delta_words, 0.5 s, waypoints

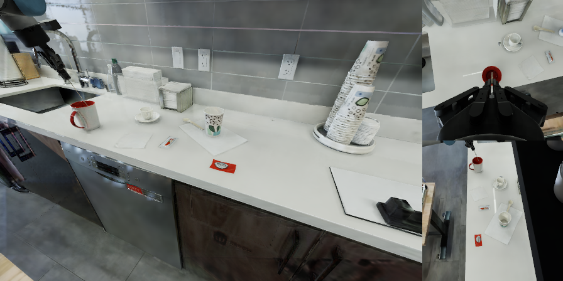R -553 150 677, 18 95 26, 83 -1 -56, 5. Camera 385, 2 53 85, 100 -3 0

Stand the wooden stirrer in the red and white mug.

R down 42 away 1 tipaway 0 close 5
